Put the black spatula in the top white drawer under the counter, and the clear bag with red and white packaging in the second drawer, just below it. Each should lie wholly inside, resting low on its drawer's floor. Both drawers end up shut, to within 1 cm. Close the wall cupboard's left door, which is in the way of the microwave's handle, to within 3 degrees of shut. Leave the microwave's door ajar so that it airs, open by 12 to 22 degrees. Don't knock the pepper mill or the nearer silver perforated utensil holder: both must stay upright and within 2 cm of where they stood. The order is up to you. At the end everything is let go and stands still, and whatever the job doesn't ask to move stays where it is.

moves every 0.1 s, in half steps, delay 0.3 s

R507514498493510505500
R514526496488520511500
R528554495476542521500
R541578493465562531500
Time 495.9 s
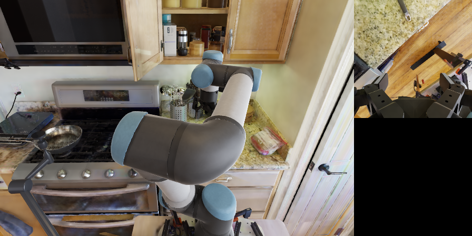C531 R534624442498600498575500434085

R555606489452584540492
R564626487441600549492
R571640485434610554488
R576648486430618558488
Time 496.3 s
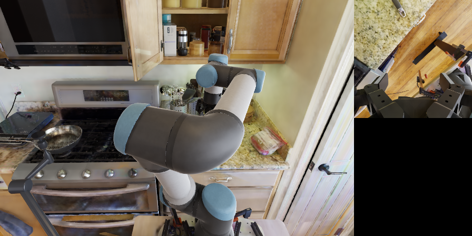C531 R537630442488599490562499422085

R578652486429620560490
R578654486428622561492
R578654486428624561491
R578654486428624561492
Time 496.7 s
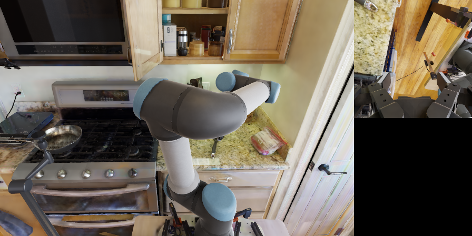C531 R546647441459588476522485404074

R579652489428624561491
R579652489428624561492
R579654492428624561490
R580656493428622564491
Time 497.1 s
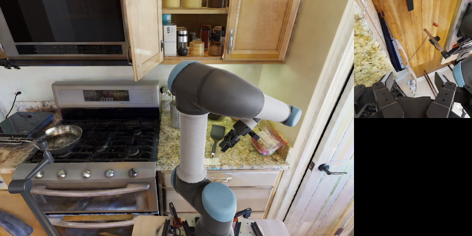C531 R557665440428567483481457412066

R582664497426620566489
R585674500427618569490
R581690510428604573492
R578702518431590575494
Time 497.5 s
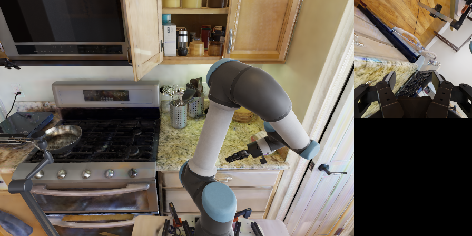C531 R567684440411545508458427446058

R561706527444558576500
R549706538458528575500
R521680545473508564500
R496656550484496555500
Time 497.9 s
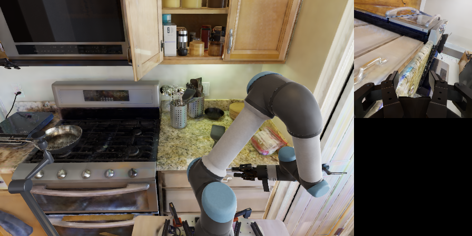C531 R577706441410525536469406488050

R458612557491494537495
R428574561495494524495
R419542556497496516494
R417522549498498509490
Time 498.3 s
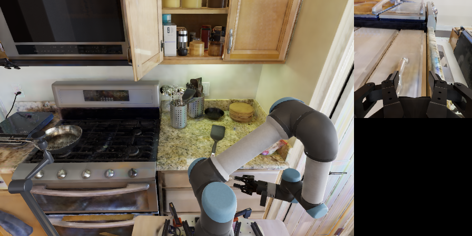C531 R580727447408505538494400499050

R437510535
R456506523
R471502512
R482502505
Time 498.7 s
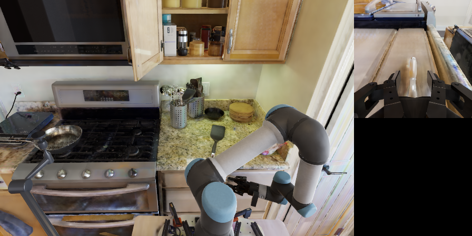C531 R572732453407501537499400500045

R489500501
R490500499
R493500499
R496500499
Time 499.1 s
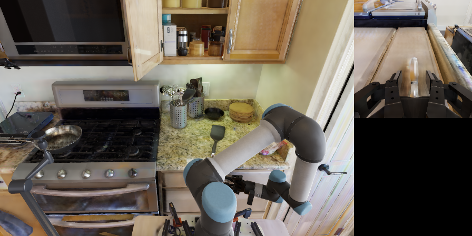C531 R569733455407501537499400500040

hold
hold
hold
hold
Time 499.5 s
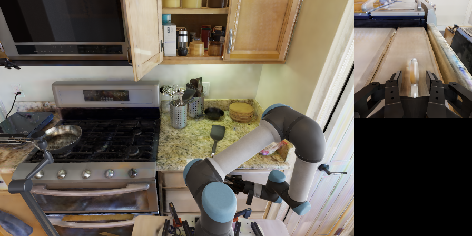C531 R568733455407500537500400500040

R502498501500500500481
R502498501500500500481
R502498501500500500476
R500498500500500500476
R501498498500500500482
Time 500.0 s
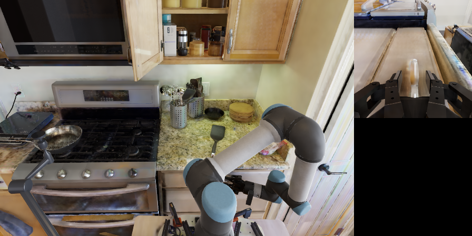C531 R568733455407500537500400500040

R501498498501500498490
R503498497501500498482
R501498496501500498484
R500500484500500500487
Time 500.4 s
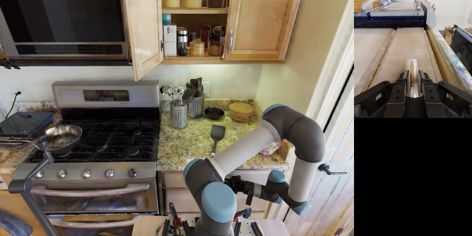C531 R568733455407500537501400500016

R502500473500500500487
R503500454500500500487
R502500440
R502500425
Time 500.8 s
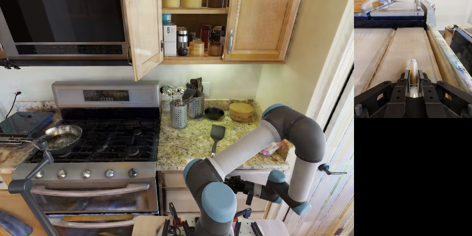C531 R568732454407500537500400500014

R503500412
R502500403
R502500398
R502500403
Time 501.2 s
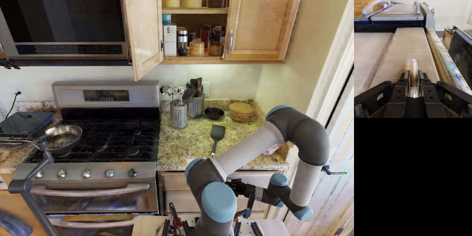C531 R568732447407499537501400500014

R502500409
R503500433
R501500456
R501500474
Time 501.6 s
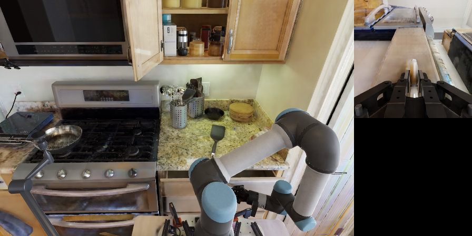C531 R568732436407499537501400500014

R502500486
R501500493
R501500496
R501500496
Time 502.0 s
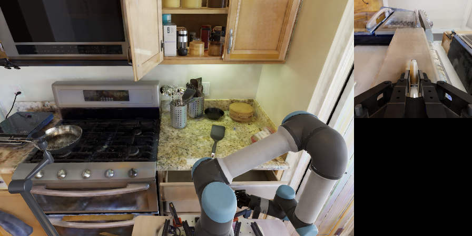C531 R568732431407499537501400500014

hold
R503500497501500498522
R504500495501500498522
R523498489501500498522
R543498482501500498522
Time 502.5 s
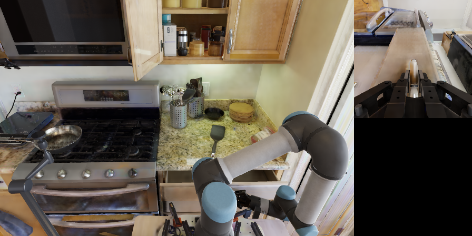C531 R568732430407499537501400500014

R558492476498496487514
R569486473497494476500
R561472479494486449495
R549460487489482427495
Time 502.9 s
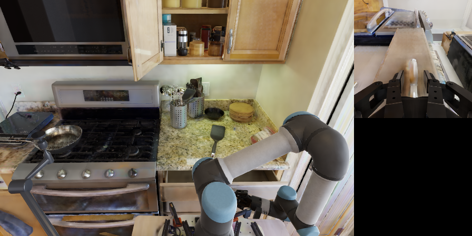C531 R571732429407500536500400500035

R538444493486474397492
R528430498482470378492
R527422505481468367490
R530418511482468362491
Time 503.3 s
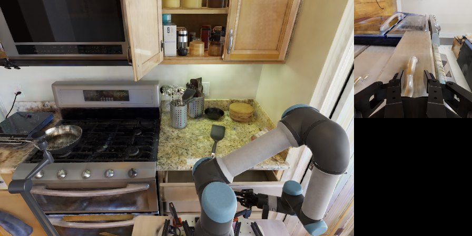C531 R577729427407521530479402503031

R548420534490476372487
R565424554498482384489
R589430586509494404483
R609436612519502421484
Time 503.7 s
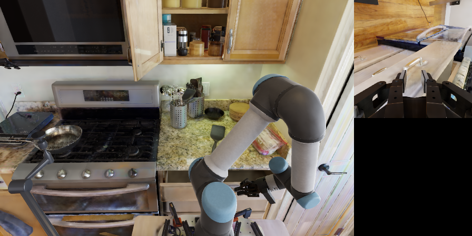C531 R581720428429569515430428503023

R610456615523506440484
R604474609524508454485
R579514583519506469492
R558552559516506479494
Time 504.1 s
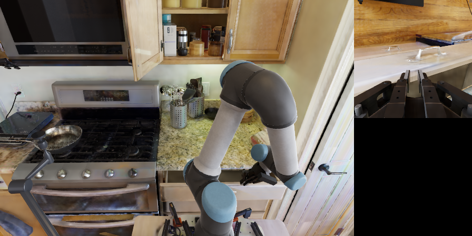C531 R592713438461590517408460499008

R536568532508502488500
R522574511504502493500
R511558496
R508540485497500497499
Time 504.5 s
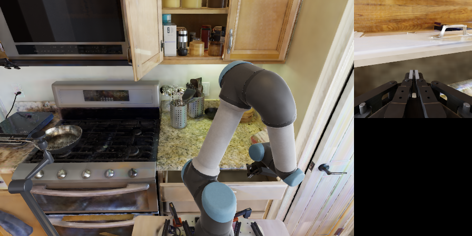C531 R601715447473593525404472499001

R504524477496498499499
R501514472493498499499
R501508469492498501499
R501506466492498501499
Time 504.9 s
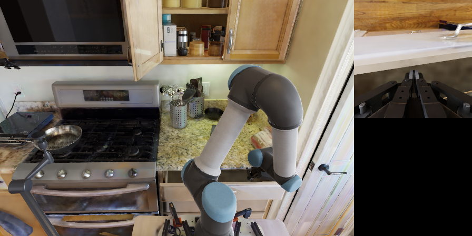C531 R602721447474593525404474499001

R500504460490498499499
R501502456490498499499
R501500445489498498499
R502500438487496499499
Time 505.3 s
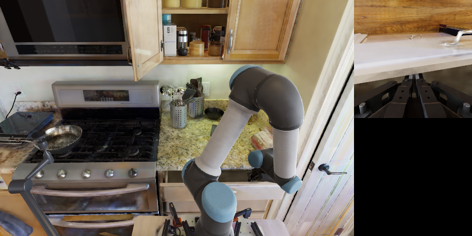C531 R602722444474594522404473499001

R502500425484496500499
R502500416482496500499
R502500403480496498499
R502500395477494499499
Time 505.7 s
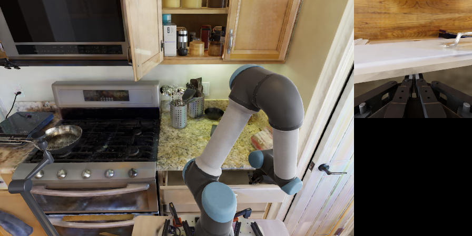C531 R602722438474595517404474499001

R503500396477494499499
R502500401480494498499
R503500415483496498499
R502498428486496498499
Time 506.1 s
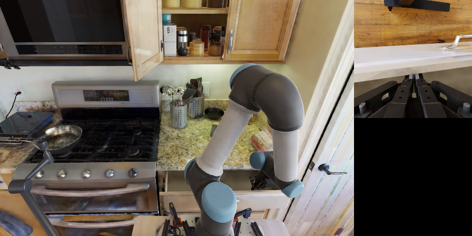C531 R602722427474596508403474499001

R502498449490498499499
R501498466493498499499
R500498479
R501500487
